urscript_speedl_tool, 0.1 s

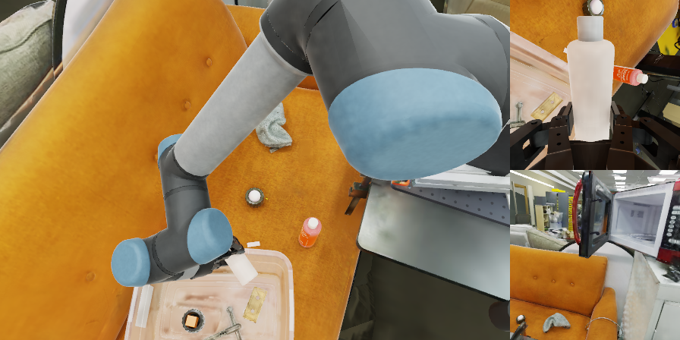R -54 846 199, 50 83 24, 71 -55 44, 38. Camera 1102, 0 90 44, 100 0 0

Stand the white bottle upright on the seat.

speedl(in_tool([0.132, 0.046, 0.178, -0.34, 0.09, 0.79]), a=5)
rq_move(191)
